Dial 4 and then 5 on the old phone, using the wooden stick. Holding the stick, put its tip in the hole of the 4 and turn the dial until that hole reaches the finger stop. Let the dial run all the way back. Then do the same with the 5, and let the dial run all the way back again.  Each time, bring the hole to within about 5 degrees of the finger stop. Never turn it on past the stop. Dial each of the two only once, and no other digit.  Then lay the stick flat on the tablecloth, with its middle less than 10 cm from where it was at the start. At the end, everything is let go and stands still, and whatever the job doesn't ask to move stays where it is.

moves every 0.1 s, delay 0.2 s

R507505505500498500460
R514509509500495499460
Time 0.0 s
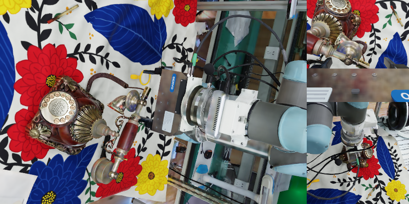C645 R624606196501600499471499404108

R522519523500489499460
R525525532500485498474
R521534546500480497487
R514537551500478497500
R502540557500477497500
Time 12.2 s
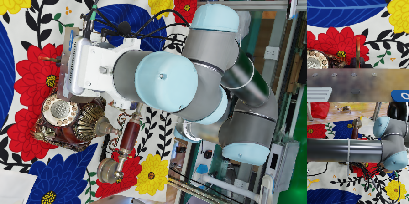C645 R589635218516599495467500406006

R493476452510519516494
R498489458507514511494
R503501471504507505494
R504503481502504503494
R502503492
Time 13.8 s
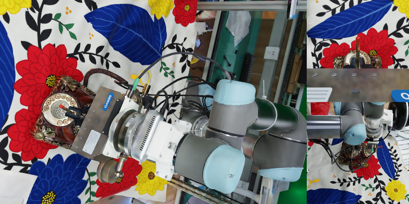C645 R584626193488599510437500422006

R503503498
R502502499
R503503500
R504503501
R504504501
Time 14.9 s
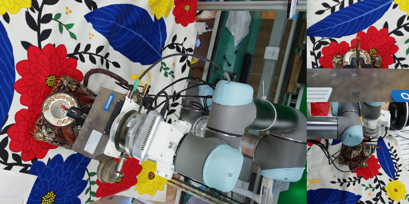C645 R586627192487599510437500422006

R502503498
R501502498
R501502498
R501502498
R501502499
R501502499
R501502499
R497500496
R494499493500500500494
R491501490501500501495
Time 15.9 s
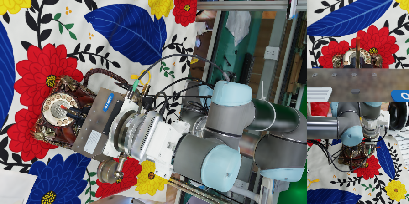C645 R586628192488599510437500422006

R490503491
R489505493501500502494
R489506494
R489507496501500501494
R489509497501500501494
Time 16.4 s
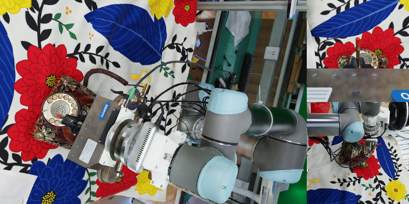C645 R582628189486598511437500422006

R490510499
R490510500501500501495
R491512502501500501494
R491510504
R493511506501500502495
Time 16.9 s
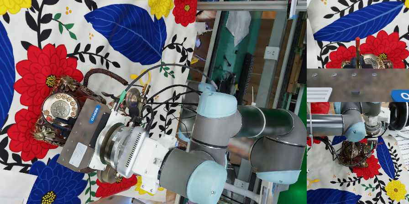C645 R578631188484598513437500422006

R495511507
R496511509502500501495
R498511510502500501495
R499510510
R501508509
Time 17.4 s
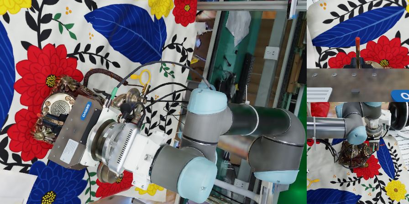C645 R575635191482597515437500422006

R501504507
R501505506500500501494
R501504503
R501503502
hold
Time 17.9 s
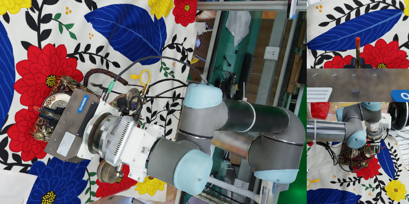C645 R575637194480597516437500422006

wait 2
R498496502
R495492502
R496488504500500499494
R500490504
R511486505498500496494
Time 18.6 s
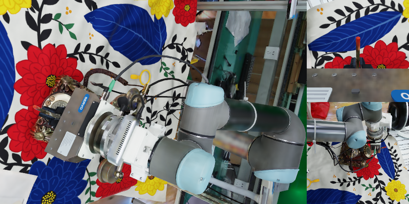C645 R574634195480597516437500422006

R519482505496500495495
R525479504496500495494
R526482502496500496494
R521490499497500497494
R517496497498500498494
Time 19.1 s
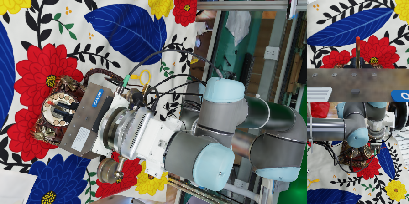C645 R581628197486598512437500422006

R508500498
R504500499
hold
hold
hold
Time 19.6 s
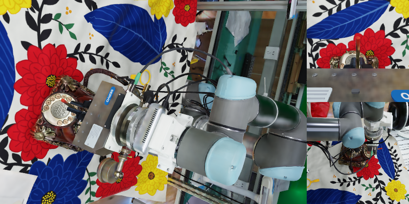C645 R586626196488599510437500422006

R501502499
R502504497
R503505497
R503503497
R502501498
R501501499
R502501500
R503501502
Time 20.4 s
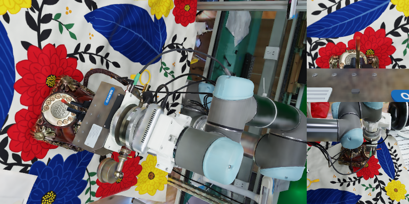C645 R587627195488599510437500422006

R503502501
R501502501
R500502499
R500502498
R501502497
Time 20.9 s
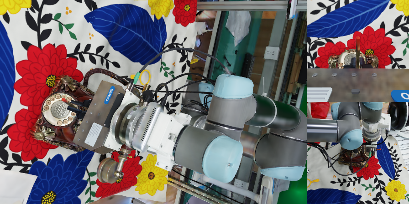C645 R588628196488599510437500422006

R501502497
hold
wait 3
R498499495
R496496492
R494496488500500501494
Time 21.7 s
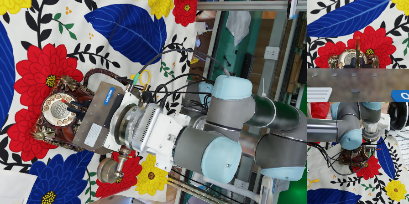C645 R588628195488599510437500422006

R493498489
R492501489501500501494
R490501490502500501494
R489504491
R488505493501500501494
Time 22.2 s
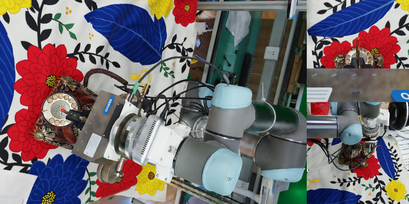C645 R585627190487599511437500422006

R488506495501500502494
R488507496
R489509498
R489510500501500501494
R489510502
